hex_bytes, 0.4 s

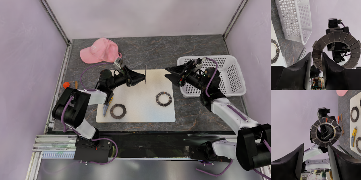R 115 679 436, -75 7 66, 3 100 -7, 47. L -12 753 460, 90 2 44, 6 -100 -8, 20. Camera 945, -6 89 45, 100 6 0

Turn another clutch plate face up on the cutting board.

7B788D8FE7CA7AF8326906D77709398357517ACFFF
